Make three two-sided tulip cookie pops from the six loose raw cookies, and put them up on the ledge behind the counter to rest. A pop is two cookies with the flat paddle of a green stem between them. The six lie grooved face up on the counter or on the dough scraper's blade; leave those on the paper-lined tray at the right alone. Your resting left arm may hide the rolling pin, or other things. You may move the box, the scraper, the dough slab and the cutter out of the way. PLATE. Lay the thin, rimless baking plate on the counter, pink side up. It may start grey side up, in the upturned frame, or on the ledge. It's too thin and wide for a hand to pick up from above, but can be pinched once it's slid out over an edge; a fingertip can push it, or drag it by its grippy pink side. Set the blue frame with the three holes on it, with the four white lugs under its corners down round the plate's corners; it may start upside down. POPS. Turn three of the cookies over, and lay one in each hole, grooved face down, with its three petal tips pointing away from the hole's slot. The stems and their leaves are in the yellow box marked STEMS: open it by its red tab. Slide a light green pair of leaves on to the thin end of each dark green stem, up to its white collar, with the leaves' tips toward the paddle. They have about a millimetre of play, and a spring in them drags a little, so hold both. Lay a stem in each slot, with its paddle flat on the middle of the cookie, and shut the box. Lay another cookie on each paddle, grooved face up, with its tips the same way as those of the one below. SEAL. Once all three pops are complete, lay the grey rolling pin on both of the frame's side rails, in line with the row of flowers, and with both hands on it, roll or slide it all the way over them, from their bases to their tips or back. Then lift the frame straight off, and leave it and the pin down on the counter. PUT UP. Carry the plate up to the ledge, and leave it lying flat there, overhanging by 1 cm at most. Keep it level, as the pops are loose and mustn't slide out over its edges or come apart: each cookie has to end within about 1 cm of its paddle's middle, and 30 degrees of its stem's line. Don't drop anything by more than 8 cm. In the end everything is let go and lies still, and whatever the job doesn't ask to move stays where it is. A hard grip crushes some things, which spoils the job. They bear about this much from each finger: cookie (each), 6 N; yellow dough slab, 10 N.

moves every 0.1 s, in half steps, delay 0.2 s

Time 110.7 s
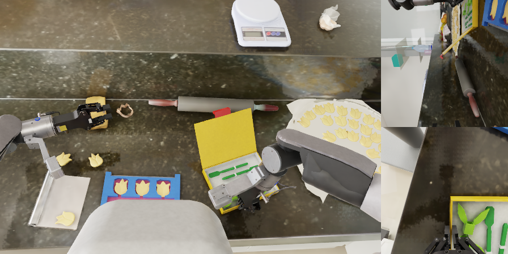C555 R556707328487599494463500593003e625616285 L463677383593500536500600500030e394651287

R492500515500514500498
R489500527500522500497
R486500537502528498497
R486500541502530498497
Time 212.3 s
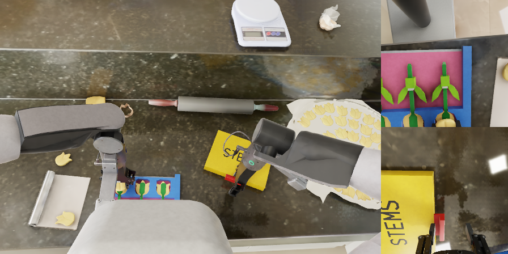C555 R552700343486599504466499406050e618607294 L473702339500600500400500500032e411600303

R496472560510494499505
R494486574512492499500
R495494564510492499500
R495498562508492497500
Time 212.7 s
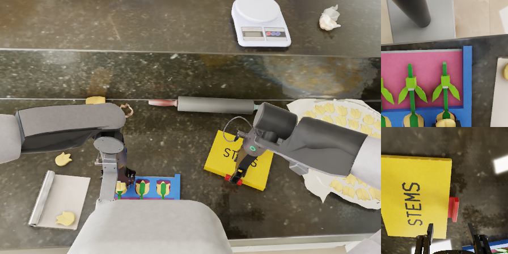C555 R551693351487599508469504405057e615603295 L473702339500600500400500500032e411600304

R495500568508492497500
R495502570510490499500
R495502570510490499500
R495502570510492499500
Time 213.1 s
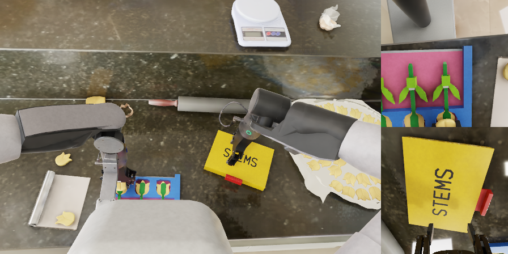C555 R550692365487598515476511404057e609601301 L474702339500600500400500500032e411600304

R493502568508492499500e475514529
R493500570508492499500e474516531
R488500573510490499500
R491502569510490499500
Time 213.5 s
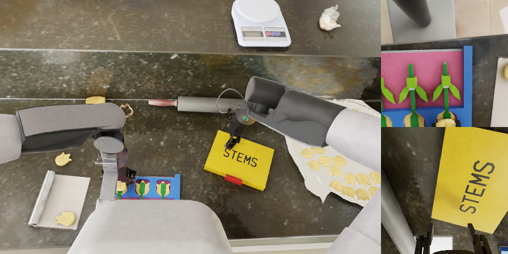C555 R549692379487597521482518403057e604602306 L474702339500600500400500500032e411600304

R491502569510492499500
R493500570510492499500
R491500565510492499500
R496500542506496501500
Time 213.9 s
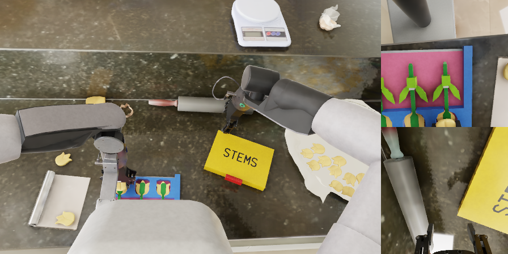C555 R547692393486595527489525404057e598604312 L474702339500600500400500500032e411600304

R495502532504496500500
R496500534504496500500e474498513
R494500534504496498500e474496513
R501498528504496496500
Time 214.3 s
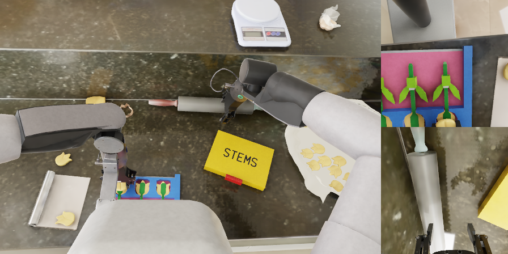C555 R546692402484594530493530405057e594605315 L474702339500600500400500500032e411600304

R498500522
R500502516502498500500
R498502516
R498500516504498500500
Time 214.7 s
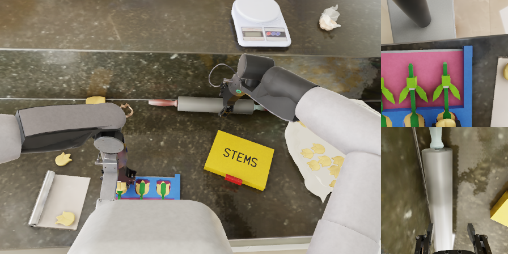C555 R546691407484593532496532405057e590606317 L474702339500600500400500500032e411600304

R496500516
R499500514
R497500508
hold
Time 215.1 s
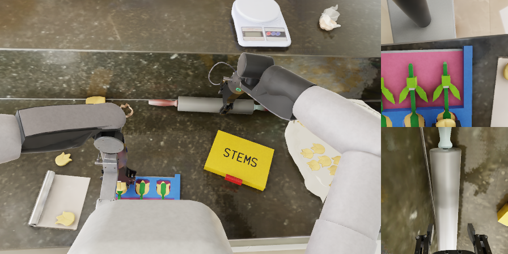C555 R546692410484593534497534406057e589606318 L474702339500600500400500500032e411600304

hold
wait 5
L498506500
L498512500
L496516498
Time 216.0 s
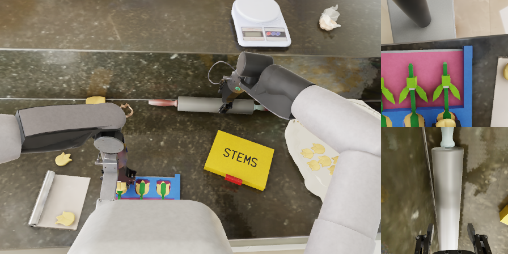C555 R545692411484593534497534406057e588607319 L474702339500600500400500500032e411600304

L494518497
L496512498
L496508498
L496504500500500500506
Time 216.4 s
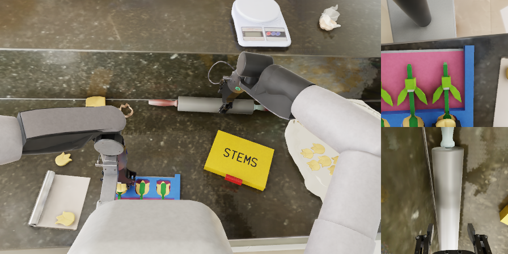C555 R545692411484593534497534406057e588607319 L474704339500600500400500500032e411601304

L496504500500500500506
L496502500500500500505
L496502500
hold
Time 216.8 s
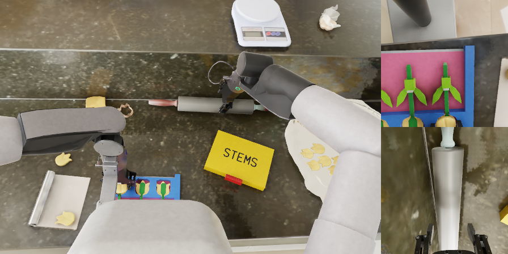C555 R545692411484593534497534406057e588607319 L474705339500600500400500500037e411601304

hold
L496476502500498500500
L494450503
L472456521502484500519
L448476535502472500519
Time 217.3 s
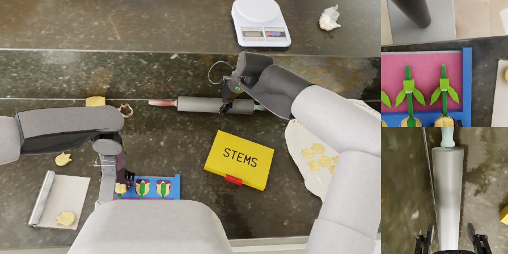C555 R545692411484593534497534406057e588607319 L472703338500600499400500500038e410601303

L431496539502466500512
L433500539502466500500
L449502527500474500500
L449502529500476500500
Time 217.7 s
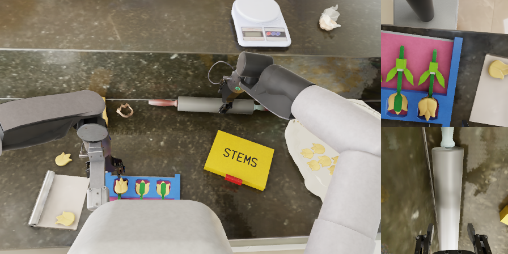C555 R545692411484593534497534406057e588607319 L463699344500600500402500482056e405599299

L442502532500472500500
L449502529500474500500
L449502527500474500500
L442504530500470500500
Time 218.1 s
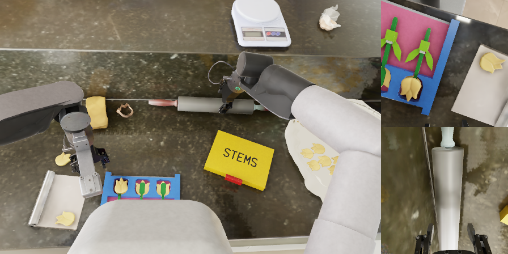C555 R545692411484593534497534406057e588607319 L452699350500600500407500464056e402601296

L449504527500474500500
L449504527500476500500
L449504527500474500500e485520494
L449504527500474500500e487520495
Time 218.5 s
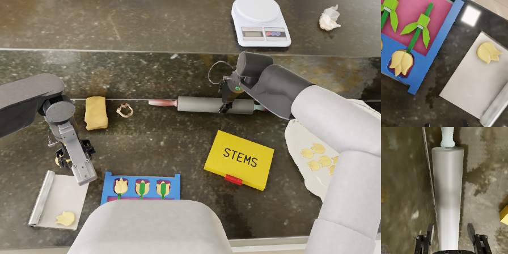C555 R545692411484593534497534406057e588607319 L442700355500600500414500449056e399603294

L474502515500486498500
L478500514500490500500
L478500514500488500500
L476500514500488500500
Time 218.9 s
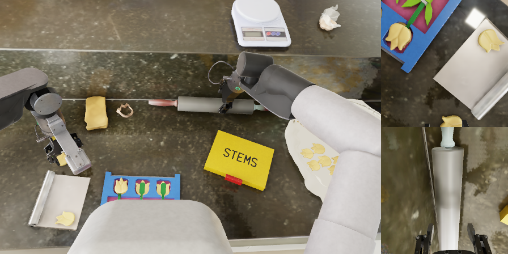C555 R545692411484593534497534406057e588607319 L434701359500600500422500437056e397605293

L479500510500490500500
L483500508500492500500
L485500508500492500500
L485502506500492500500
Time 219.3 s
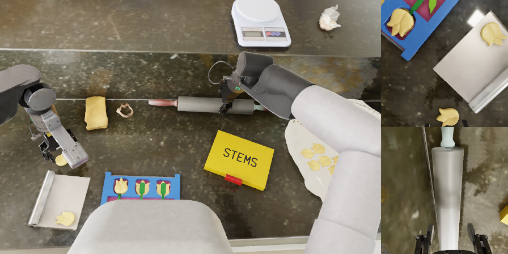C555 R545692411484593534497534406057e588607319 L430701362500600500426500432056e397606293

L485502506500492500500
L487502507500492500500
L491500505
L496500502
